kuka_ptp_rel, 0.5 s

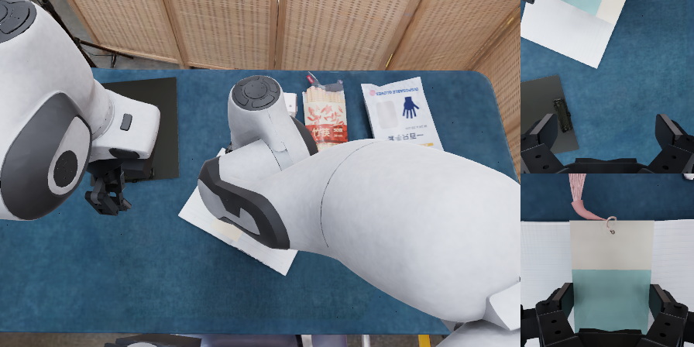R joints 39 16 -4 -130 2 145 11, 443 59 103, 0 0 -100, -38 -93 0, 64. L joints 1 -39 0 -153 0 113 44, 333 251 309, -1 0 -100, -100 -3 1, 85. Camera 152 21 841, 38 4 -93, 12 -99 1

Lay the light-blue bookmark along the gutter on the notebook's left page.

R: PTP_REL {A1 0.39, A2 1.38, A3 0.16, A4 2.00, A5 0.00, A6 -0.65, A7 0.41}
R: GRIP(24.4)
